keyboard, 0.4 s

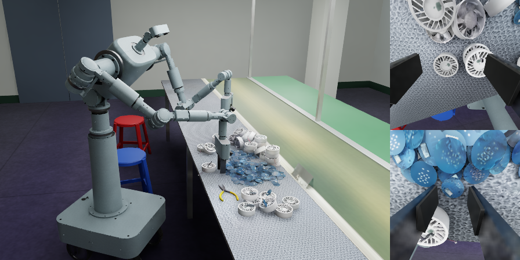R 141 845 1711, 0 100 0, 20 0 -98, 43. L 199 731 2159, -1 100 2, -32 2 -95, 88. Camera 866, 0 34 94, 100 0 0

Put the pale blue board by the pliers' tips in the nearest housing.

R> f4 x1
